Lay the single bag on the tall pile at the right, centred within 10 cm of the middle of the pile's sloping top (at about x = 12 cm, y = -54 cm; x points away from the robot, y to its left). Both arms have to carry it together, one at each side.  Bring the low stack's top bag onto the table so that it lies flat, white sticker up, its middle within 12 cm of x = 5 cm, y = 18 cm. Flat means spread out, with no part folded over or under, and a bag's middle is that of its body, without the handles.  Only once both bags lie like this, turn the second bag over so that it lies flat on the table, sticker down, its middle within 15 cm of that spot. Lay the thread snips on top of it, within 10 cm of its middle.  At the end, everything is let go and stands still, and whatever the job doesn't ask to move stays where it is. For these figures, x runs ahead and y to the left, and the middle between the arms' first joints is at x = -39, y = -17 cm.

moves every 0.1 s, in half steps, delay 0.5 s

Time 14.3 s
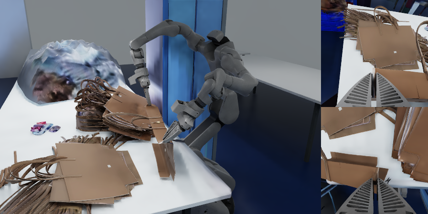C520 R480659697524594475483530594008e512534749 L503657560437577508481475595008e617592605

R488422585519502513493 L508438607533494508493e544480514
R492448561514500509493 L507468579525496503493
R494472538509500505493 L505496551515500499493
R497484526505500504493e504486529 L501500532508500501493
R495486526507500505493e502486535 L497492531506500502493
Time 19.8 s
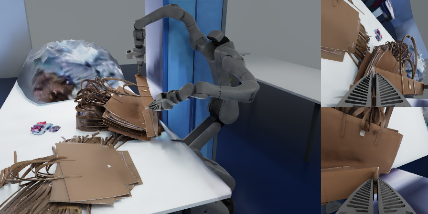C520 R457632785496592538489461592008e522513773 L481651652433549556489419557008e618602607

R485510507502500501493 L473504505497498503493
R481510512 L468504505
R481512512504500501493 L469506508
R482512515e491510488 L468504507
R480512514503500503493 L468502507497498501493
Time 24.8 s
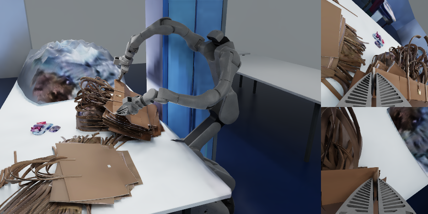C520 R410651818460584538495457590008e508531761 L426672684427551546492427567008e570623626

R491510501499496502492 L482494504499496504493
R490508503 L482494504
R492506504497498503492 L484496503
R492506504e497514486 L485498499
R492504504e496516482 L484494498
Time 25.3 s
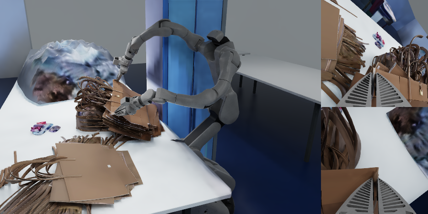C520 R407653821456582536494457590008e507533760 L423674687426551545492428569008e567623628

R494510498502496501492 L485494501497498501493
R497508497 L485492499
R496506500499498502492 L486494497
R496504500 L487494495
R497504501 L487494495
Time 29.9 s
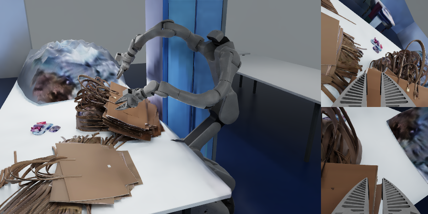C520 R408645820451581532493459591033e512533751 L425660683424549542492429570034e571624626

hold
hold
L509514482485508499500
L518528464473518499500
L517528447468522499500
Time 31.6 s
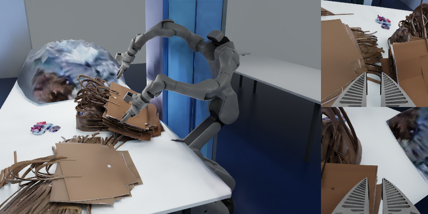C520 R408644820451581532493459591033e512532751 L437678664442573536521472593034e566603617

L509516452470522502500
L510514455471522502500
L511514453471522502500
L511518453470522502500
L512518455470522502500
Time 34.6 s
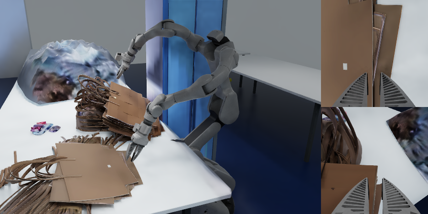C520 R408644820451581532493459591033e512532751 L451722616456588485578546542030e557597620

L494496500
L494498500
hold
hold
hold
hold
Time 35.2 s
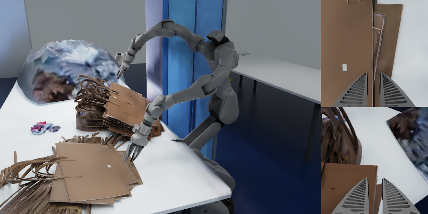C520 R408644820451581532493459591033e512532751 L450722616456588485578546541030e557598621

L496502500
L494506500
L491508501
L493506502
L495506502
L493508502
L491508501
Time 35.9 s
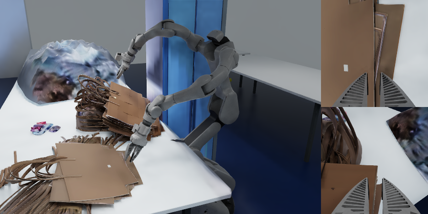C520 R408644820451581532493459591033e512532751 L449722616455588485578547541030e556598622

L495506502
L497506503
L495508502
L493510502
L495508502
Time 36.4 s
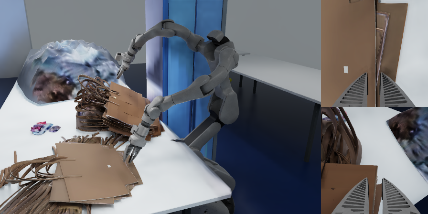C520 R408644820451581532493459591033e512532751 L446724616455588485578547541030e554599624

L499508504
L499512502
L502510501
L502506501
L501506503
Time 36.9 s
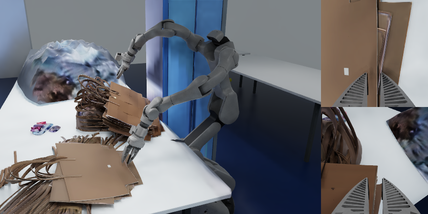C520 R408644820451581532493459591033e512532751 L444725616455588484578547541030e552600626

L501506503
L502506501
L500506500
L500506500
L500506500
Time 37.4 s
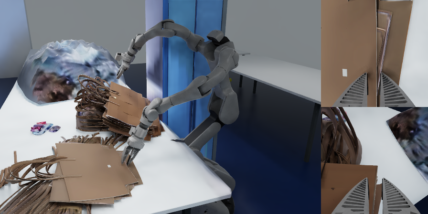C520 R408644820451581532493459591033e512532751 L444727616455588485578547541030e551601627

L500500500
L500500500
L500504494
hold
L500502500500500500489
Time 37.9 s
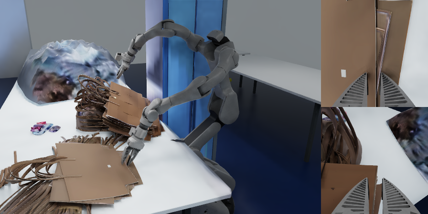C520 R408644820451581532493459591033e512532751 L444728617455588485578547541030e551601628

L500504500500500500489
L500504500500500500488
L498502499500500500492
L499500497499500502482
L499498497499500502485
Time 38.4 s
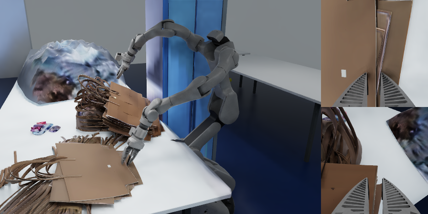C520 R408644820451581532493459591033e512532751 L444728617455588485578547541027e551601628

L503498499500500500490
L503500499500500500490
L500500500500500500490
hold
hold
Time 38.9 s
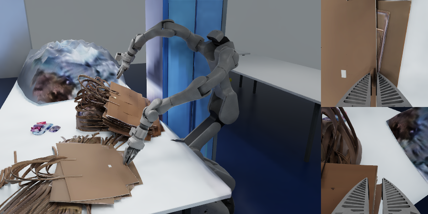C520 R408644820451581532493459591033e512532751 L444728617455588485578547541012e551601628

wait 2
L524484498500498496490
L550468497500496489490
L565464490500496487490
L565466486500496487490
L570480483500498487490
L571490481500498489490
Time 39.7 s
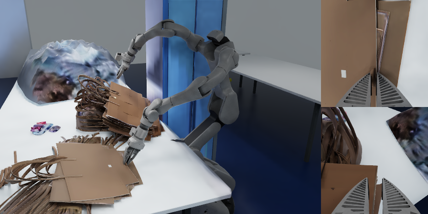C520 R408644820451581532493459591033e512532751 L445727617455588485578547541011e552601626

L575500481500500489490
L576502479502500490490
L574500478502500490490
L573500476499500491490
L572500478499500491490e546496474
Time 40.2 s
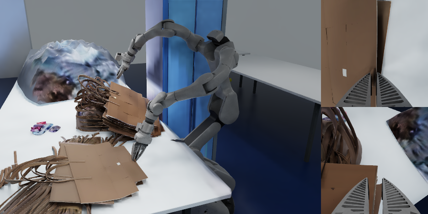C520 R408644820451581532493459591033e512532751 L460721616464592484582539541011e559594618

L574500478500500489490e547496477
L580506478500500489490
L580506480500500489490
L578504480500500489490
L572500478502502490490
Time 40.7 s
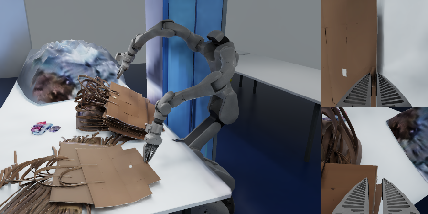C520 R408644820451581532493459591033e512532751 L477721612471595485586532540011e569590611

L573498480502502490490
L571498486502502490490
L573500493502502490490
L573502497501502492490
L573502503502500490490
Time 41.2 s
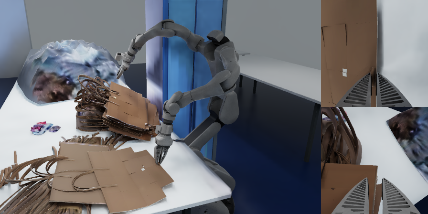C520 R408644820451581532493459591033e512532751 L496722607479597486589525539011e579588607

L574504508502500490490
L572502512500502489490
L575504517502500490490
L573504522502500490490
L573504521502500490490
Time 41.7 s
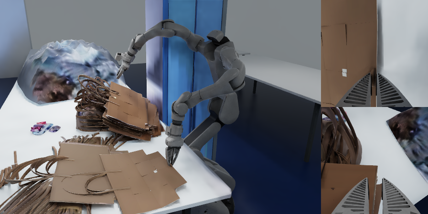C520 R408644820451581532493459591033e512532751 L514722605487598487591517537011e589585604

L576506524502500488490
L577506522502500488490
L576506524502500488490
L578508525502500490491
L572512524501500492491e533508502
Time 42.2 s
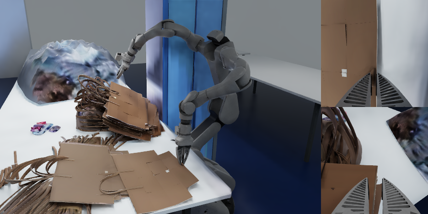C520 R408644820451581532493459591033e512532751 L530723609494599488593510536011e597584603

L563516521502500494491
L563522519502500494491
L540514513
L523506508
L519504505
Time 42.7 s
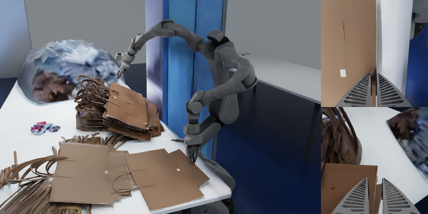C520 R408644820451581532493459591033e512532751 L546724614501599489594503535011e603584602

L513502505
L496494499499498504493
L496494499499498502493
L500498500499498502493
L508502503
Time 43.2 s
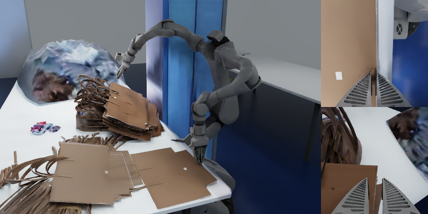C520 R408644820451581532493459591033e512532751 L558729618504599490594499534009e607584603

L509502503
L507500505
L505498504
L506500502
L504500501
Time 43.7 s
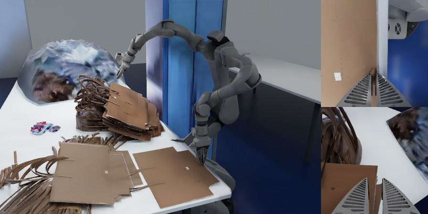C520 R408644820451581532493459591033e512532751 L560729619503599489594500534008e606583602

L504500501
L506500502
L506500502
hold
hold
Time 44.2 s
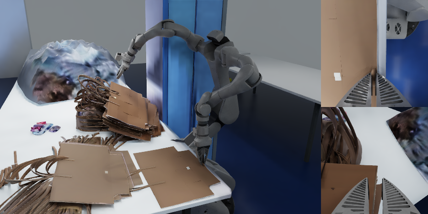C520 R408644820451581532493459591033e512532751 L561730619503599489594501534008e606583602

hold
hold
hold
hold
hold
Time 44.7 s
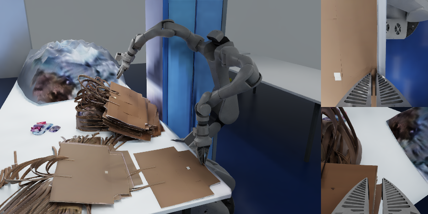C520 R408644820451581532493459591033e512532751 L561730619503599489594501535008e606582602

hold
L500500500500500500523
L500500500500500500523
L499500502500500500518
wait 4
L481478493
L466454488
L447448481
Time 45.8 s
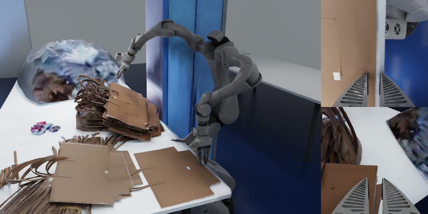C520 R408644820451581532493459591033e512532751 L562730620504599489594500535029e606582602

L431450474500502506500
L432472475500502506500
L434490476500500506500
L432500475497502508500
L434504476497502508500
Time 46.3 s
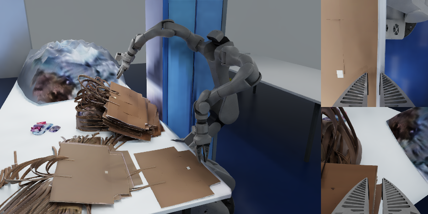C520 R408644820451581532493459591033e512532751 L559725619505599490593499536029e606580602

L435504478500502506500
L434504478500502506500
L434504476500502506500e454490504
L436504477500502506500e455492507
L424496474499502508500
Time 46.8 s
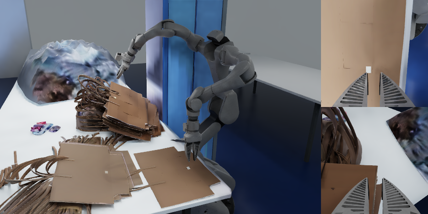C520 R408644820451581532493459591033e512532751 L542720612499599489593505535029e599576602

L428500476499500508500
L435504478500500506500
L435504478500502506500
L434504478499502508500
L435504478499502508500
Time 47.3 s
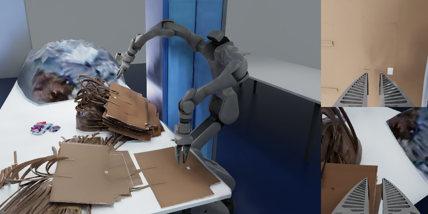C520 R408644820451581532493459591033e512532751 L526720606493599489593510535029e589575603

L435504478500502506500
L434504478500500506500
L434504478498500506500
L435506480498502506500
L461504490e485518507
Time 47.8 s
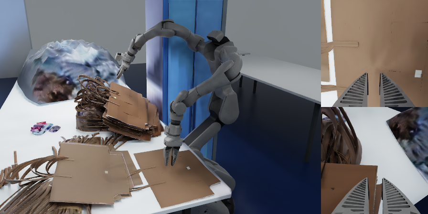C520 R408644820451581532493459591033e512532751 L509720600486598488592517535029e580576605

L467506492e486520508
L471514485500500500500
L467514486
L481508495
L484508498
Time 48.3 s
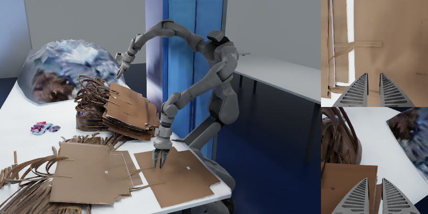C520 R408644820451581532493459591033e512532751 L492720595481597486591523534029e571578609

L482508496
L482508496
L485506499
L489506500
L489506500
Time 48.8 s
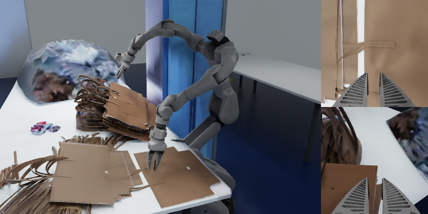C520 R408644820451581532493459591033e512532751 L485722591480597486591524534029e566582611

L491506501
L491504501
L492504499
L496504500
L499502504
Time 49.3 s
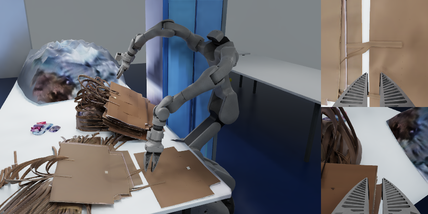C520 R408644820451581532493459591033e512532751 L481723590480597486591524534029e563584614

L500502504
hold
hold
hold
L499504502
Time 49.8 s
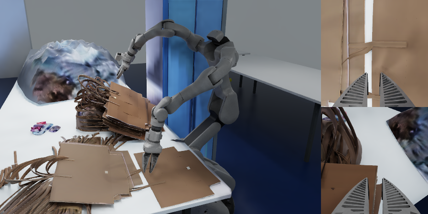C520 R408644820451581532493459591033e512532751 L479724589480597486591524534029e560585615

L495508502502502501500
L495510502
L496508500500502500500
L495508502
L493510502498504499500
L491510501
